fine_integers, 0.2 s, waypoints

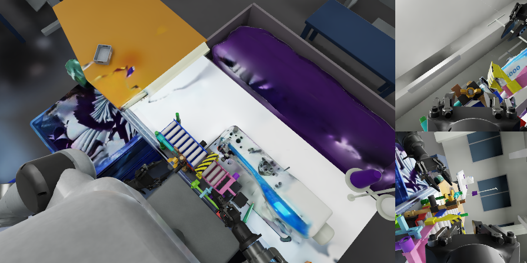R 247 5 219, 16 98 -13, 21 10 97, 23. L 191 197 144, 85 -28 45, 7 -79 -61, 57. Camera 137 -34 1086, 24 25 -94, 73 -69 0
24723,531,21937,-4154,-23156,-20546,2252,19123,19715,14425,-12684,7506,-23418,5719

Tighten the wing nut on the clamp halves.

24025,-2361,19612,-8102,-21262,-20453,2340,18975,19698,14087,-12822,7536,-23415,5815
